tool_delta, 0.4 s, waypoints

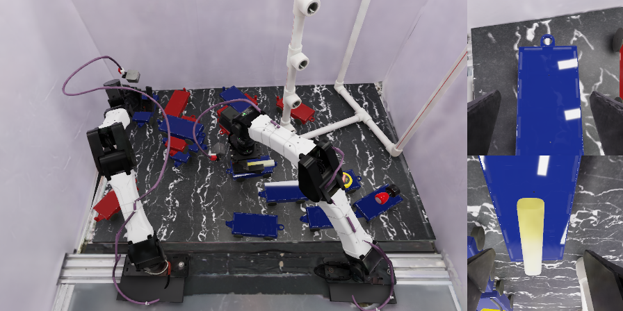R 31 862 524, -5 100 6, -15 -7 99, 91. L -423 864 829, 13 45 89, 99 2 -15, 92. Camera 939, -4 84 53, 100 5 0

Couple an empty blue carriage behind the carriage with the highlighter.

R495496542507496501501 L466506514499495497501
